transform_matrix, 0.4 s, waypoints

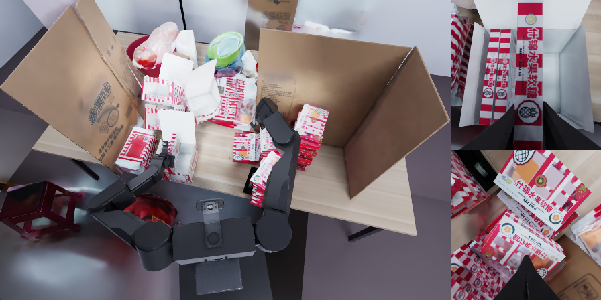R 599 -306 291, -6 11 -99, 88 48 0, 0. L 504 222 224, 57 -13 -81, -22 -98 0, 25. Camera -158 -43 1390, 50 -3 -86, -11 -99 -2
right matrix: -0.473 0.879 -0.055 0.599 0.873 0.476 0.107 -0.306 0.120 0.002 -0.993 0.291; gripper: 0.000
left matrix: 0.790 -0.222 0.571 0.504 -0.178 -0.975 -0.132 0.222 0.586 0.003 -0.810 0.224; gripper: 0.025

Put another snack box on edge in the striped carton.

right matrix: -0.464 0.884 -0.059 0.596 0.877 0.468 0.113 -0.308 0.128 0.000 -0.992 0.287
left matrix: 0.817 -0.225 0.531 0.512 -0.208 -0.974 -0.093 0.228 0.538 -0.034 -0.842 0.172; gripper: 0.015
